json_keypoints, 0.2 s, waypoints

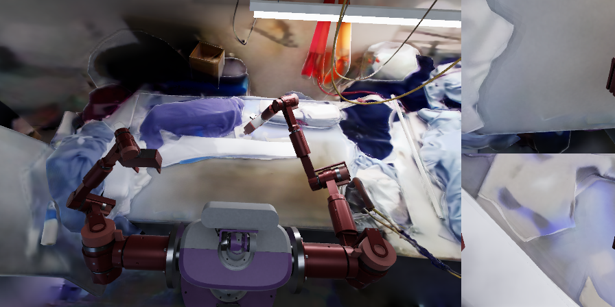R 681 -84 90, 26 26 -93, 69 -73 -1, 92. L 381 392 143, 2 -4 -100, 0 -100 4, 92. Camera -99 28 1179, 49 0 -87, 4 -100 3
{"right": {"points": [650.3, -115.1, 201.4, 642.9, -43.2, 90.4, 719.7, -124.7, 89.1]}, "left": {"points": [378.9, 397.3, 263.3, 380.9, 336.3, 145.8, 381.1, 448.2, 141.1]}}

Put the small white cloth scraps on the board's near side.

{"right": {"points": [651.7, -103.2, 201.5, 644.3, -32.2, 89.9, 722.5, -112.3, 89.9]}, "left": {"points": [378.7, 397.2, 263.3, 381.0, 336.3, 145.8, 381.0, 448.2, 141.2]}}
